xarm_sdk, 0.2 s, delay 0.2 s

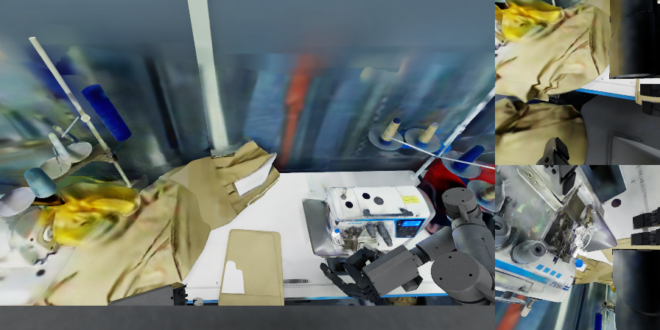R 299 -340 104, 85 26 -46, 15 -96 -25, 116, tips -105 -19 159, -176 -141 145, -155 -165 147, -51 -80 43, -35 -101 41. L 94 233 151, 17 51 -85, 86 -49 -12, 139, tips -106 18 159, -183 167 132, -160 190 133, -47 84 40, -29 104 40. Base. Camera 33 1 853, 65 0 -76, 0 -100 0
right.set_servo_cartesian([299.4, -339.9, 103.5, -151.2, -58.1, -16.0])
right.set_gripper_position(606)
right.move_thumb(-104.5, -19.2, 159.3)
right.move_index(-176.1, -141.2, 145.1)
right.move_middle(-154.9, -164.9, 146.9)
right.move_ring(-51.1, -79.8, 42.7)
right.move_little(-35.1, -101.4, 41.0)
left.set_servo_cartesian([94.2, 233.1, 151.2, -171.8, -31.3, 56.3])
left.set_gripper_position(703)
left.move_thumb(-105.5, 17.6, 158.7)
left.move_index(-182.8, 166.8, 132.0)
left.move_middle(-160.4, 190.2, 133.4)
left.move_ring(-46.7, 83.5, 40.1)
left.move_little(-28.6, 103.5, 40.2)
base.move(0.0, 0.0, 0.0)

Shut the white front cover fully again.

right.set_servo_cartesian([303.4, -340.0, 104.2, -151.2, -58.4, -15.7])
right.set_gripper_position(597)
right.move_thumb(-104.4, -19.8, 159.1)
right.move_index(-175.8, -141.0, 145.2)
right.move_middle(-154.7, -164.8, 147.0)
right.move_ring(-51.2, -79.9, 42.2)
right.move_little(-35.3, -101.5, 40.4)
left.set_servo_cartesian([94.1, 233.1, 151.2, -171.8, -31.3, 56.4])
left.set_gripper_position(698)
left.move_thumb(-105.5, 17.3, 158.8)
left.move_index(-182.7, 166.7, 132.1)
left.move_middle(-159.9, 189.7, 133.8)
left.move_ring(-46.9, 83.7, 39.4)
left.move_little(-28.6, 103.5, 40.1)
base.move(0.0, -0.1, 0.0)
